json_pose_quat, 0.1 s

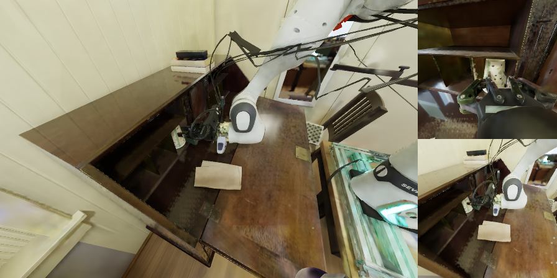R 738 71 78, 96 25 -12, 25 -97 -1, 37. Camera 413 412 454, 35 -64 -69, -90 -44 -5
{"arm": {"position": [0.738, 0.071, 0.078], "rotation": [0.086, -0.742, -0.092, -0.658], "gripper": 0.037}}

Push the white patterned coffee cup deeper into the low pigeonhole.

{"arm": {"position": [0.745, 0.072, 0.073], "rotation": [0.078, -0.746, -0.091, -0.655]}}
